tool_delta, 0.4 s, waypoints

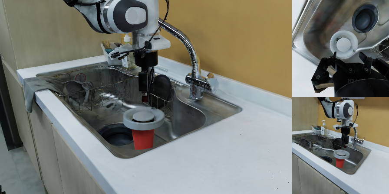R 6 343 787, 4 100 -6, 18 6 98, 88. Camera 663, 0 40 92, 100 0 0

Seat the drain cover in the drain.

R515491528498501495501
